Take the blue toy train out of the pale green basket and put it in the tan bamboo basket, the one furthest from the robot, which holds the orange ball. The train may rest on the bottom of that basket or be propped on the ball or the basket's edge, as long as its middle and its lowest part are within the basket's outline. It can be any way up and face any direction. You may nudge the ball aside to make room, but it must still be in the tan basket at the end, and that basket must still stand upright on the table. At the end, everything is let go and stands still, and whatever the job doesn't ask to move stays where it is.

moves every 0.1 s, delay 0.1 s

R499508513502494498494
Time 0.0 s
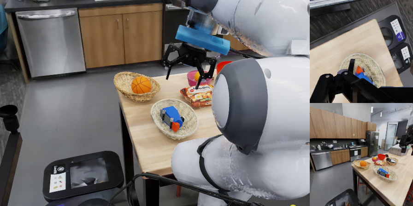C534 R518613438472595486405475519088e546550329

R498516525504488496494
R498517526504488496500
R499522531504485494500
R499524535505482494500
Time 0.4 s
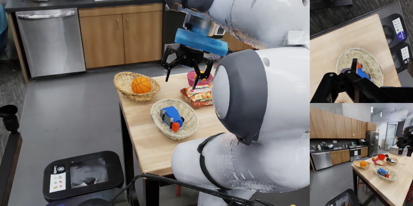C534 R517616443474596487404476511081e546549332

R500519530504485494500
R500520533505483494500
R500521537506482493500
R500515531505484494500
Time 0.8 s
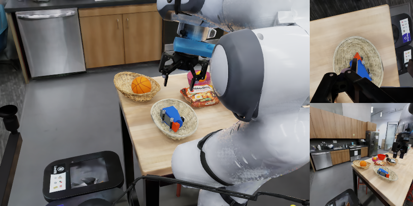C534 R517624451481597488402480495081e546545340

R499518533505483494500
R499521536505482494500
R500517530505485494500
R499521532505484494500
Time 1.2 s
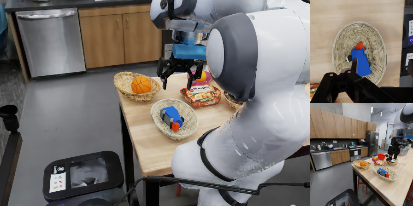C534 R517631460488599491404486477081e545542350

R499525534506482493500
R499519529505484494500
R499523528504484494500
R499524527505484495500
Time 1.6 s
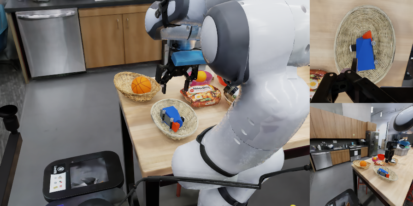C534 R516639468493600495407492463081e544540358

R499523525505484495500
R499523520504487496500
R499521515503491496500
R500518511502493497500
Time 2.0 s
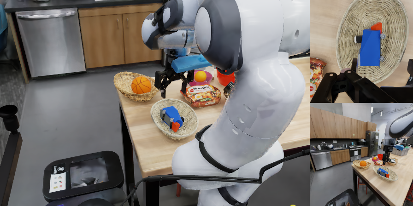C534 R516645473497600497412496453081e542539364

R501515508502495497500
R501512506502495498500
R501510505502496498500
R501509505502496498500
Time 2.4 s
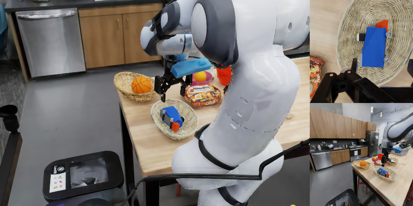C534 R516650475498600498414498449081e541539368

R501509505502496498500
R500509505502496498500
R500507504502497499500
R500504503502497499500
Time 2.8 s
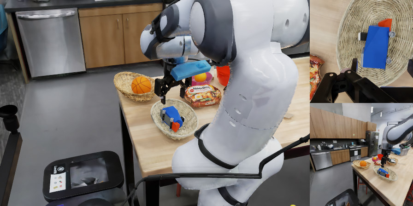C534 R516653476499600499414498448081e541539370

R501502502501497499500
hold
hold
hold
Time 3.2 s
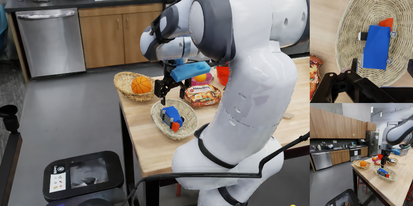C534 R516654476499600499415499447081e541539371

hold
hold
hold
hold
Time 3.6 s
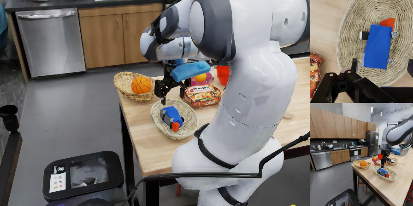C534 R516653477500600500416500446081e541539371

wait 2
R502514499500503500500
R503526498500505500500
R503527498500505500500
R503529498500505500500
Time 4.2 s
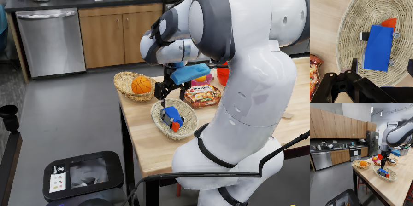C534 R516658476500600500415500447081e540539372

R503525500500505500500
R503521501500505500500
R503518501500504500500
R503515501500504500500
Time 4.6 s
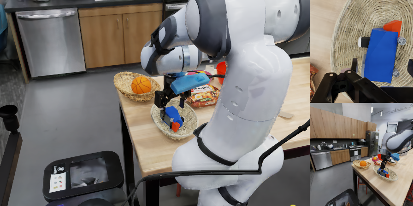C534 R516665476500600500415500448081e540539376

R503513501500504500500
R503511501499504500500
R503510501499503500500
R503510502500503500500
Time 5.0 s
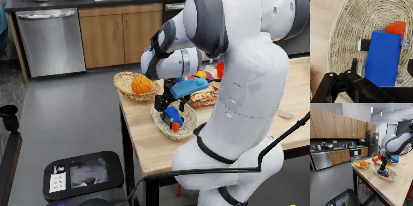C534 R516669476500600500415500448081e539539379

R503510502500503500500
R503508501500503500500
R503505501500503500491
R503502501500503500491
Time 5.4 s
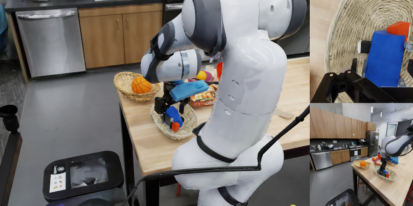C534 R516671476500600500415500448080e539540380

R503501501500503500492
R503500501500503500500
R503500501500503500500
R503500501500503500500
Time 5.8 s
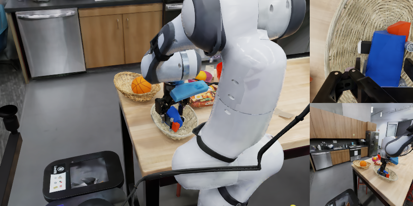C534 R516671476500600500414500449072e539540381

R503500501
hold
hold
hold
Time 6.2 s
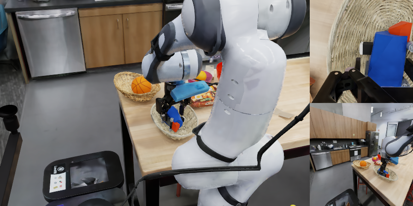C534 R517671476500600500413500450072e539540381

R499500500500500500460
R499500500500500500460
R499500500500500500460
R499500500500500500460
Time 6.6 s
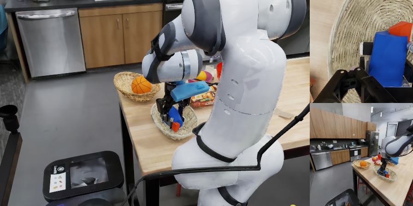C534 R517671476500600500413500451057e539540381

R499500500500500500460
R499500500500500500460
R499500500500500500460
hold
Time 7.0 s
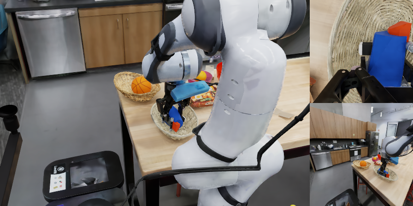C534 R517671476500600500413500451057e539540380

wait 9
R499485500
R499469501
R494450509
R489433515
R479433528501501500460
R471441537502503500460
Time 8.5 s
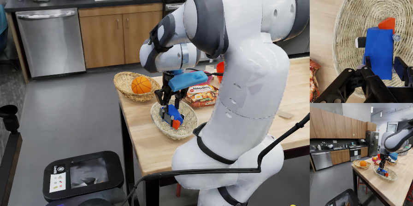C534 R514658481500600502413501451034e539539378

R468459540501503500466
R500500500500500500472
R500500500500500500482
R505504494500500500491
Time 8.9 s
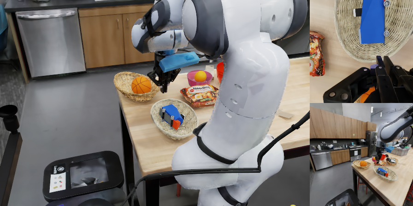C534 R508649488499600505412502453004e538539378

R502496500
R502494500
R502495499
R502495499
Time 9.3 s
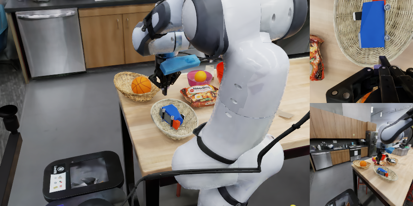C534 R508650487499600505412502453000e538539378

R508497493500498500540
R514499487499497500540
R518503482498496500540
R521507478498494499540
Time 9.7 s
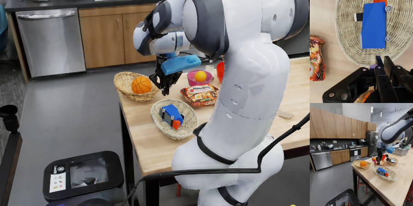C534 R510651486499600505412502452020e539539376

R520512478498494499540
R518516479498493500540
R514520484498493500540
R511524489498493500536
